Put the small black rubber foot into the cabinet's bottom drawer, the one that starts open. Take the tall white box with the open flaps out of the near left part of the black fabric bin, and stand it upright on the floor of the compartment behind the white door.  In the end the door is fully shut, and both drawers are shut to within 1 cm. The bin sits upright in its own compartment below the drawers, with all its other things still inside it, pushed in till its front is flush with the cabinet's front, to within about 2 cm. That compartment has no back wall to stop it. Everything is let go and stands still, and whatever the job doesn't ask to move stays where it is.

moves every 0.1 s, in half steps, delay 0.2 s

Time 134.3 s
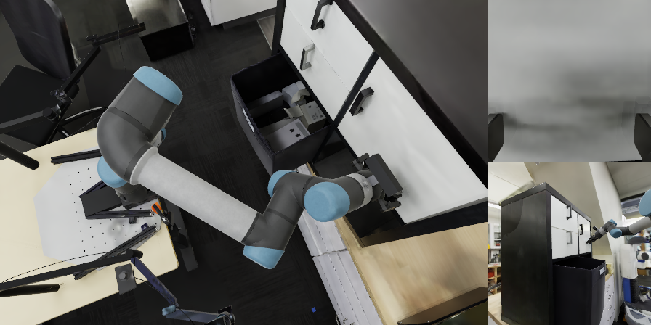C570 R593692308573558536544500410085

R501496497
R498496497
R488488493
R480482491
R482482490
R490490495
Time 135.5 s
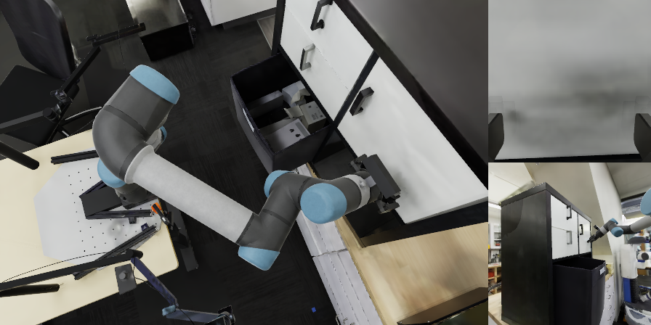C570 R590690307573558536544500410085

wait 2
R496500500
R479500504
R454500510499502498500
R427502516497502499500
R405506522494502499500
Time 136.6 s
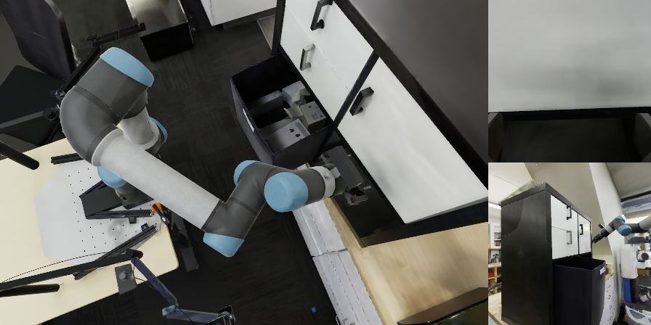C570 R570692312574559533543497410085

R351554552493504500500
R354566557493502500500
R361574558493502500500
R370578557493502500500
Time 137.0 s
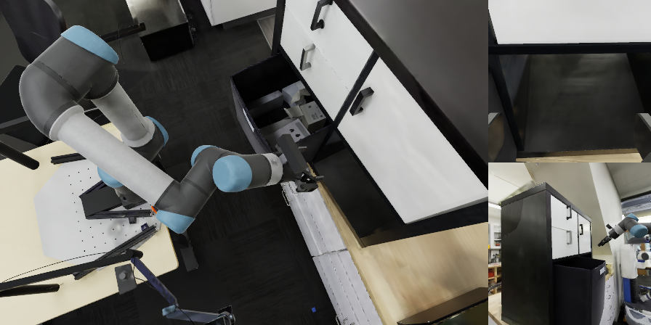C570 R543700321574560529541494409085

R383580551493502500500
R399576546
R418566538494502499500
R440552529
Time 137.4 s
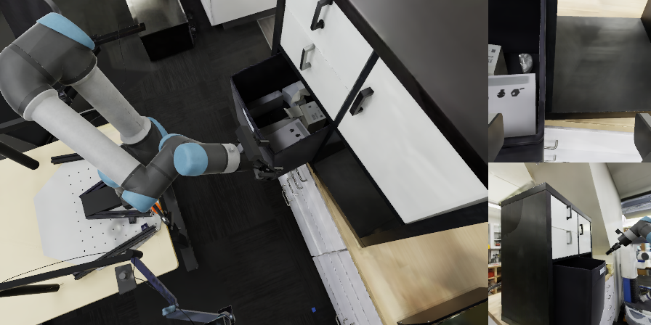C570 R517717333575561526540490409085

R466532517
R487514506
hold
hold
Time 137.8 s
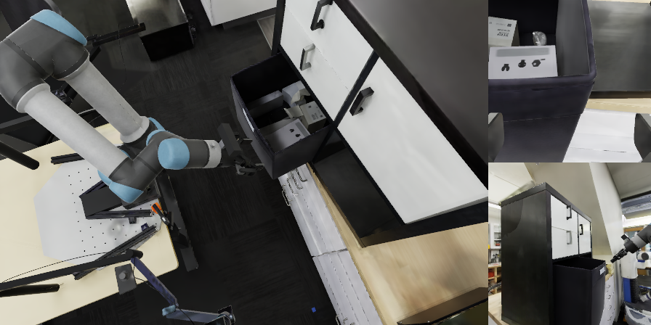C570 R509724337575561525539489409085

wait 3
R488522536504496500500
R453568616514488500500
R411606685523480499500
R407596671522482500500
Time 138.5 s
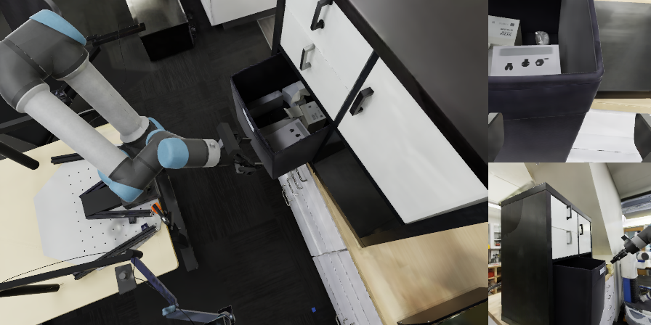C570 R507728344575560528541491409085

R445548589512490500500
R485510524
hold
hold
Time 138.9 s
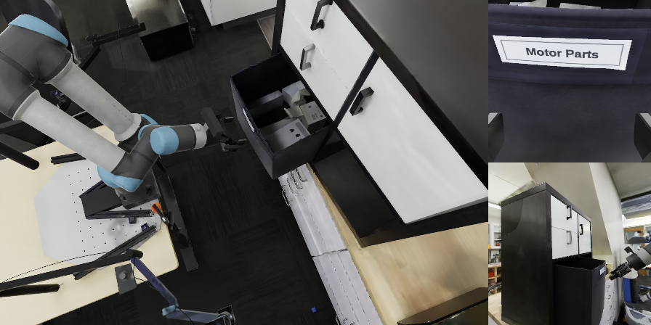C570 R495740365572557539548500412085

hold
hold
R507500503500500500460
R512500507500500500460
R519500511501500502462
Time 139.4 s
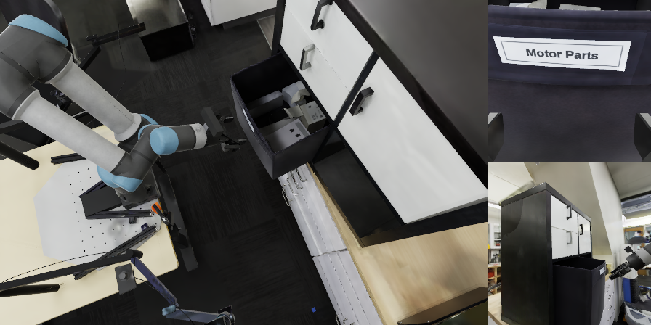C570 R495740365572557539548500412084

R523500514500500500477
R527500513500500500492
R529500515
R521498510
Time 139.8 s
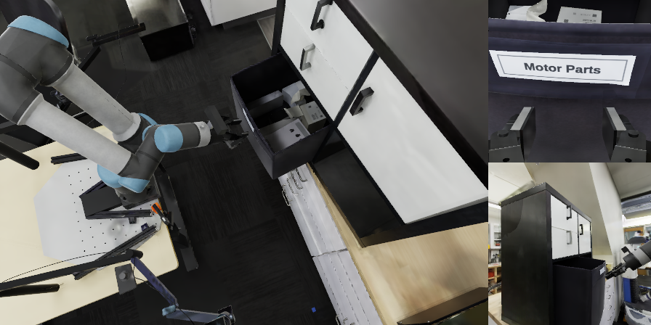C570 R498740367572557540548500412045

R521496510
R524492511
R529492515
R525492513
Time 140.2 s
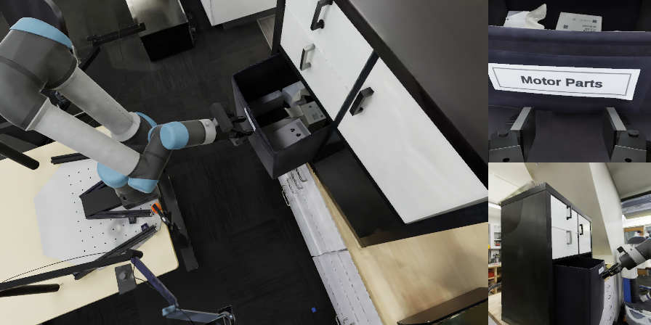C570 R503740369572557540548500412045

R525496513
R529496515
R530498517
R530496517
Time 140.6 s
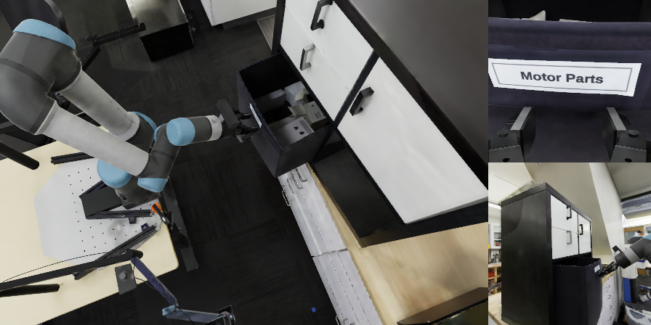C570 R507739372572557540548500412045

R530498517
R526498514
R526498514
R527498513
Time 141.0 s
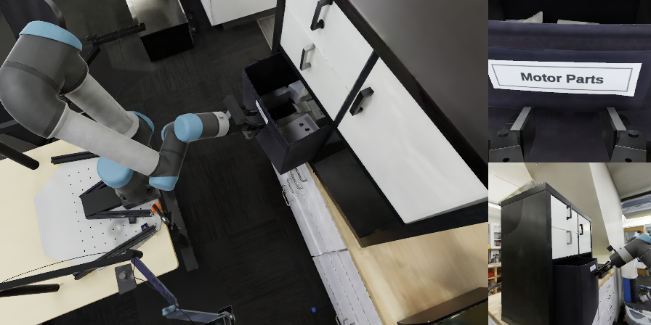C570 R512738374572557539548500412045

R531500516
R530500517
R530500517
R522498512
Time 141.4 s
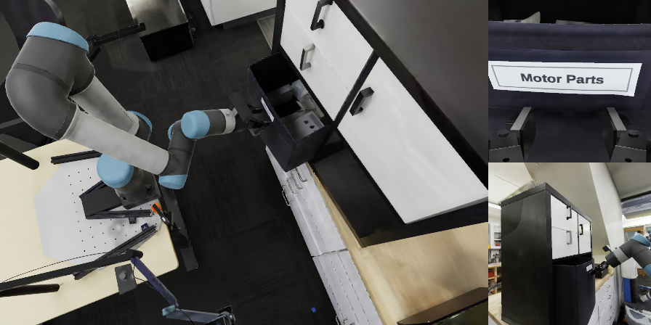C570 R517738377572557539548500412045

R522500512
R525500513
R532500517
R531500516
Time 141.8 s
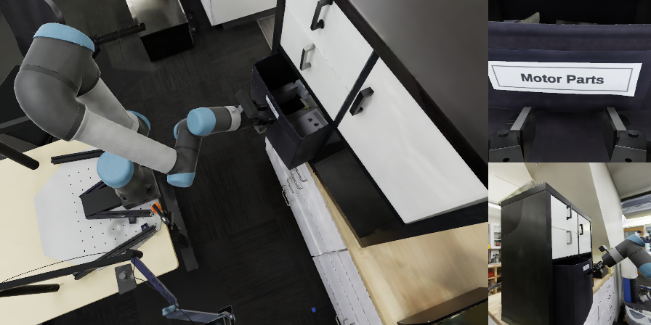C570 R522738380572557540548500412045

R530500517
R522500512
R523500514
R525500513
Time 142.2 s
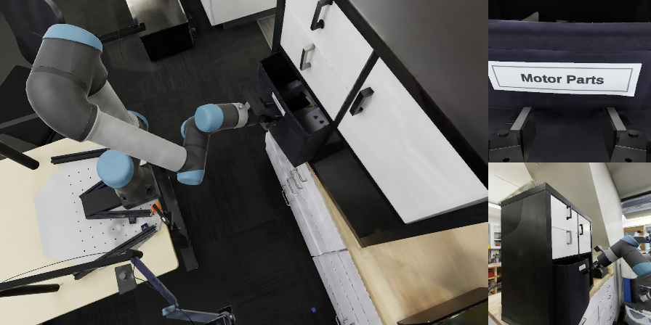C570 R527738382572557540548500412045

R530500517
R530500517
R531500518
R525500513
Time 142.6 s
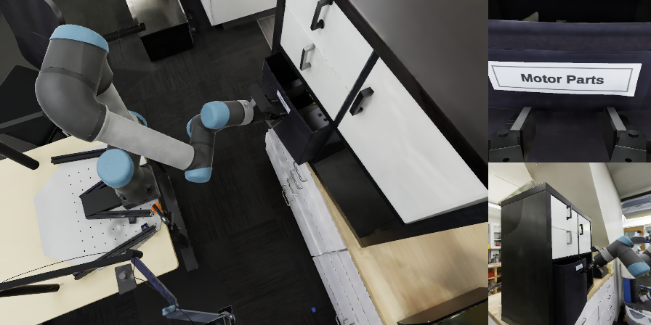C570 R531738385572557540548500412045

R524500511
R525500513
R529500515
R527500516
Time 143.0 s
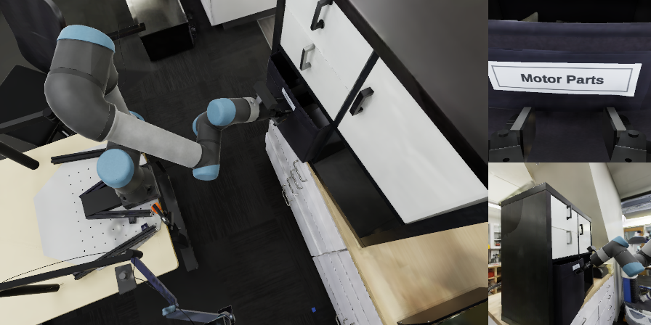C570 R535738387572557540548500412045

R518502510
R516502511
R517502508
R515502509
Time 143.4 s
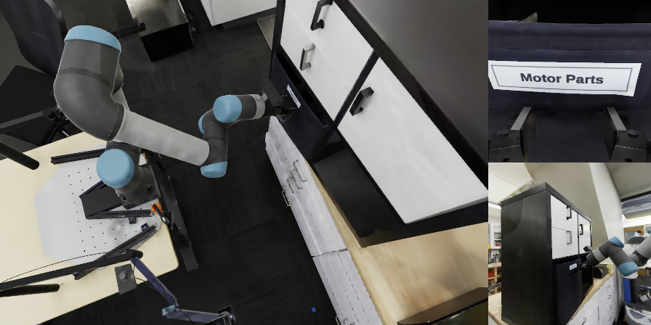C570 R539738389572557540548500412045

R510502505
R508502505
R507502503
R504504502
